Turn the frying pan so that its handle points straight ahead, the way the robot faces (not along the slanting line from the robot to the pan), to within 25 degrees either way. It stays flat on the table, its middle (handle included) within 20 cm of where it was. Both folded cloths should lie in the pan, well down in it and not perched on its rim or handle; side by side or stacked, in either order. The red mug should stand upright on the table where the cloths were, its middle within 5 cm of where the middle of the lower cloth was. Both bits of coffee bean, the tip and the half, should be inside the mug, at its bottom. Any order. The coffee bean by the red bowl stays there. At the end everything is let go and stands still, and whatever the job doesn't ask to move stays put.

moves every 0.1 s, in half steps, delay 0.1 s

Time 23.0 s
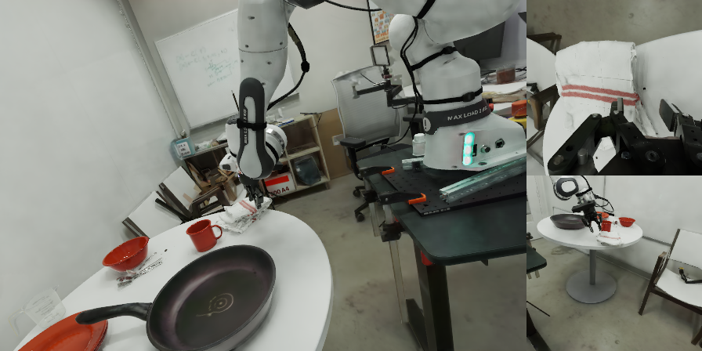C518 R461593462485593535538538415051e532453393

R491504547509500504500
R491502547508500506500
R486500544508500506500
R484496540508500506500
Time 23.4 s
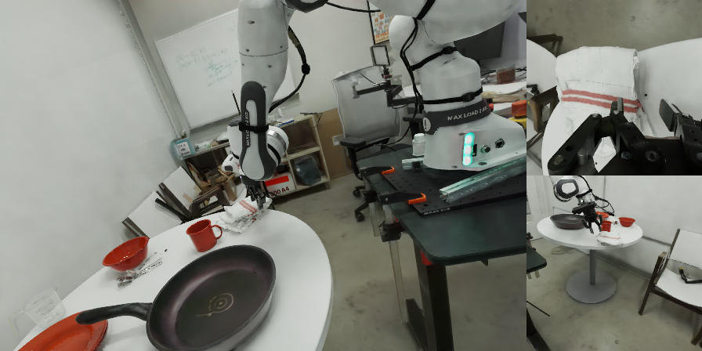C518 R463595464485592536539539416051e531455394

R483494537505500506500
R480494535505500506500
R482492536505502506500e492516504
R480492535507502507500
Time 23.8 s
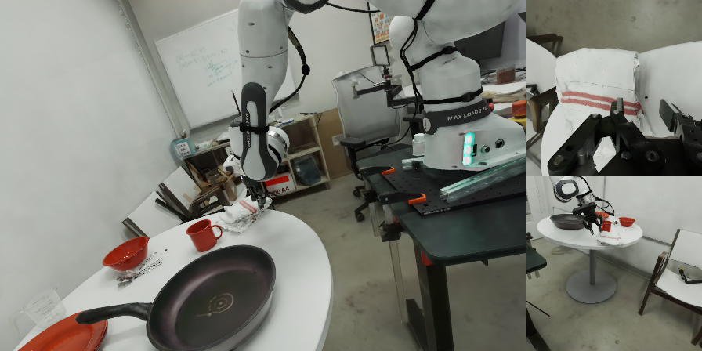C518 R463595464485592536539539417051e531455395

R482492532505502506500
R485496524505502503500
R490500515
R494502508
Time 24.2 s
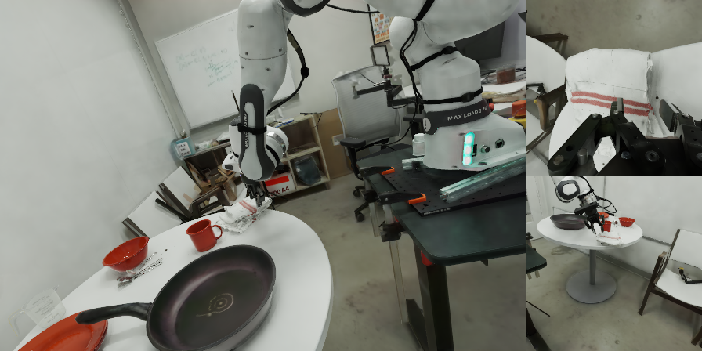C518 R461594468483591538538541417051e530456395

R497502500
hold
R502498494
R503496495
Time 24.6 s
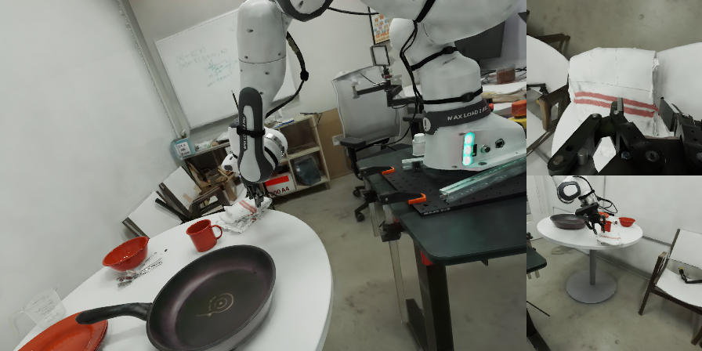C518 R461595469483591539537542417051e529458395

R503498495
R505498496
R507500497
R508500499
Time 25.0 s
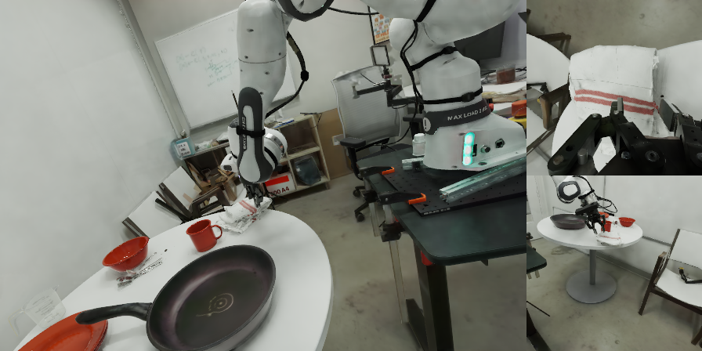C518 R460594469482590539538543418051e530458394

R508500499
R507500497
R504500498
R502498497
hold
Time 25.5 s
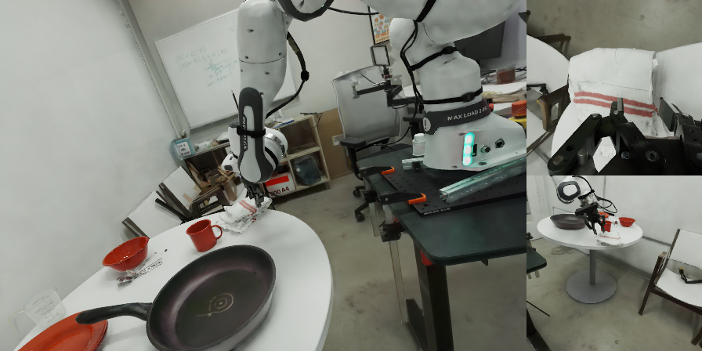C518 R461595469483591539538542418051e530458394

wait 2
R482506494499494502500
R465514490499486502500
R465514490499486502500
R466528493499490502500
R472538502499492502500
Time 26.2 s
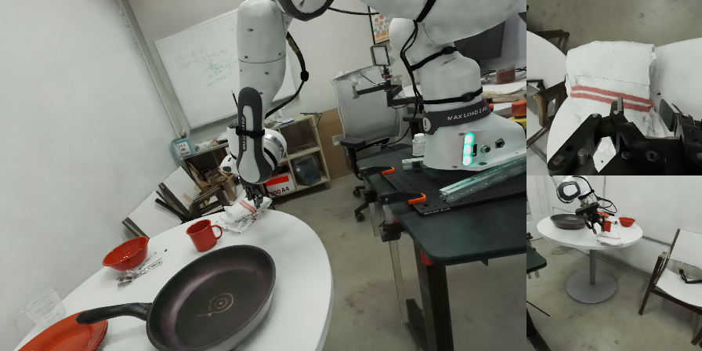C518 R459595467482591538541542419051e529458394

R475546507
R479548509
R477540511
R479536509
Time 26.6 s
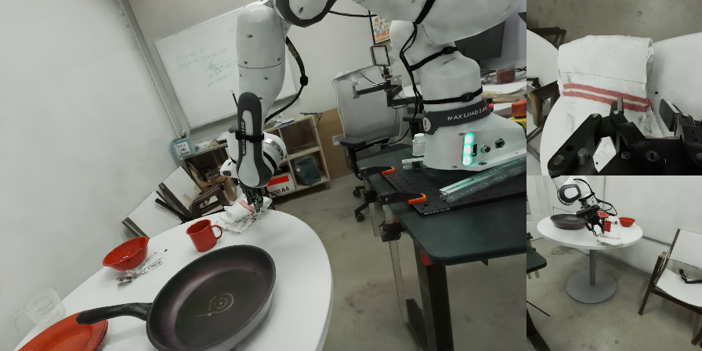C518 R458599466483591537542541419051e528460395

R479532509502496504500
R480532508502496504500
R480532508502496504500
R480530508502498504500
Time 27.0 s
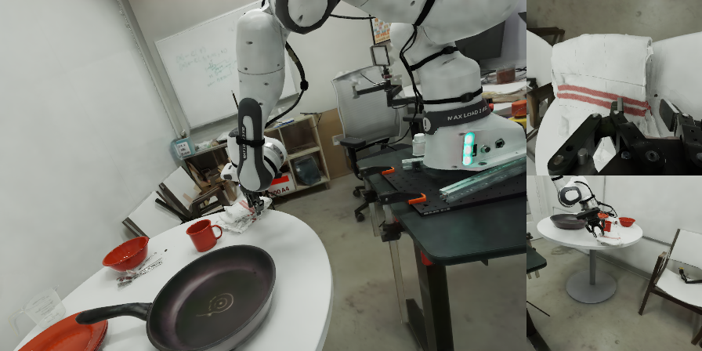C518 R458602466483592537542540419051e527463396

R481528509503498507500
R481522509503498507500
R481520509501498506500
R481518509501498506460
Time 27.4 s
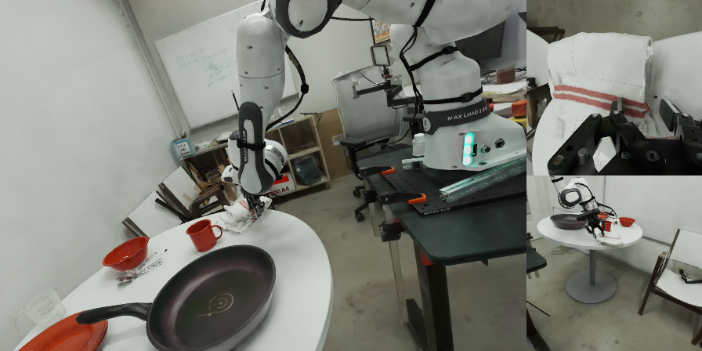C518 R458604466483591537543541419051e526464396

R483516507501498506460
R483518507501498506460
R488520503501498506464
R490522500500498503474
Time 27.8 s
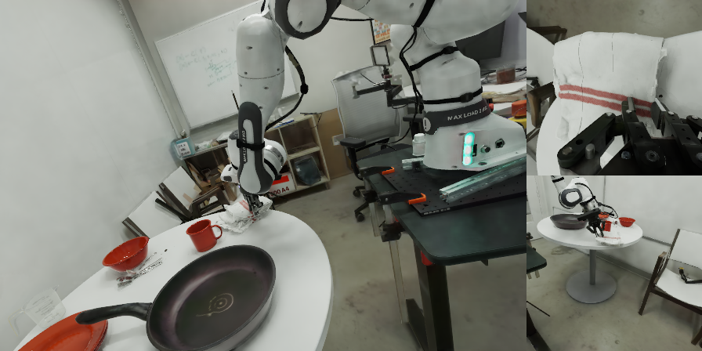C518 R457603467482591538542542419022e526464396

R493522500500498500484
R496518502500498500491
R496516502500498500491
R496514502500498500491
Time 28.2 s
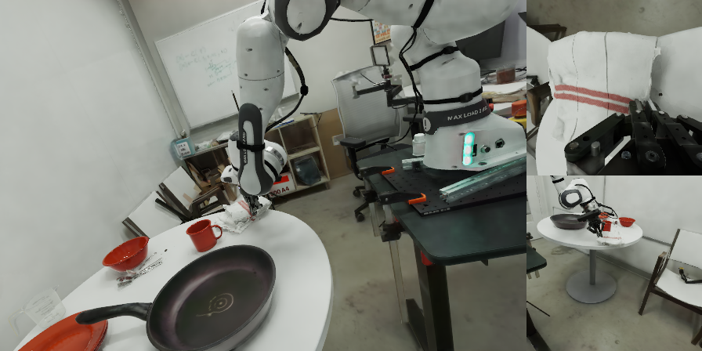C518 R456604467481591537542542419009e526465397

R496514502
R496514502
R496514502
R496514502
R496514502
R496514502
R496514502
R496514502
R496514502
R496514502
R496514502
R496514502
R496480502500502500491
R496448499
R495400497500508500491
R499358492498512499491
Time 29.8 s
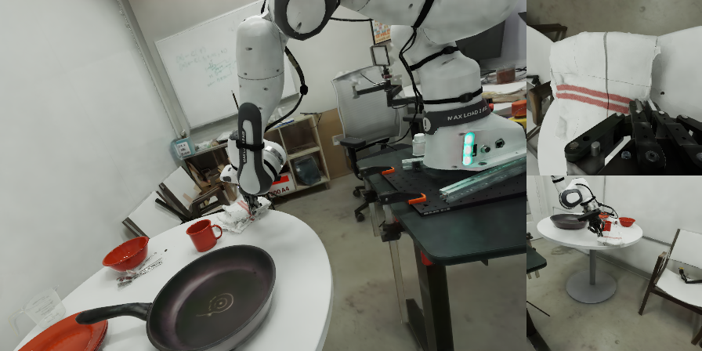C518 R456603467481591537542542419009e526465397

R504328483497516498491
R513318475496518499491
R521318471494518498491
R527324470494520498491
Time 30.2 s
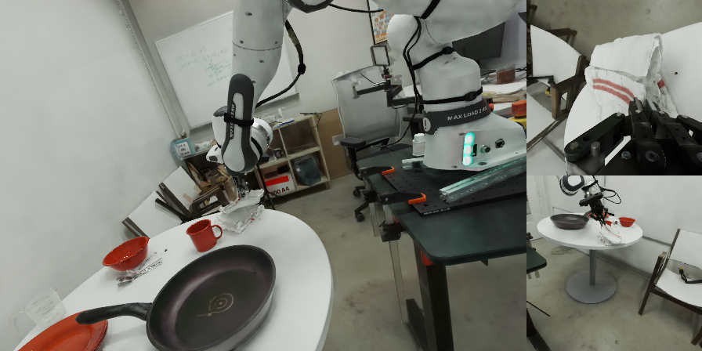C518 R451580468482590540538544418009e533453389

R523336457492520497491
R517344446494522498491
R509374433494520498491
R503402424496520499491
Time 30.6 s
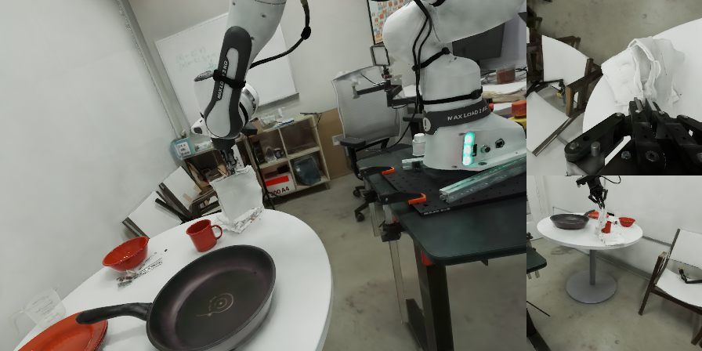C518 R451556463485591540532542415009e543442381

R495432418496518499491
R489450416497518498491
R482464416498516499492
R477470415501516498492
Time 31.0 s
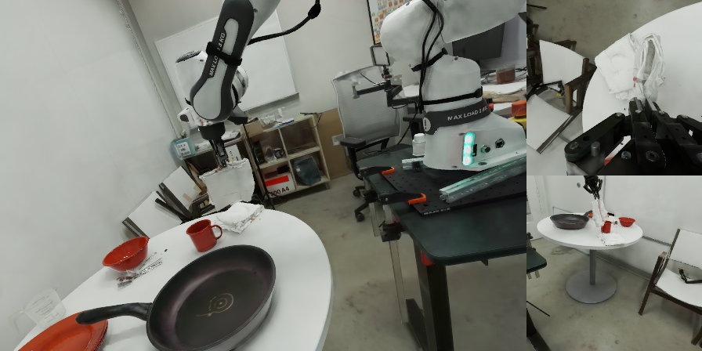C518 R449547450488592538526540412009e550438375

R475478418501516498492
R471482420504516498491
R470484422506514499492e501532454
R467486422506514499491
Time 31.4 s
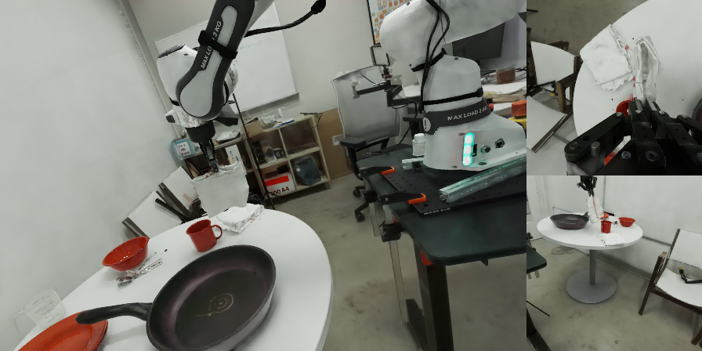C518 R445546435490593536523538410009e552439370

R467486420506516499491
R465486418504516501491
R463488417503516500492
R463490414502516501492
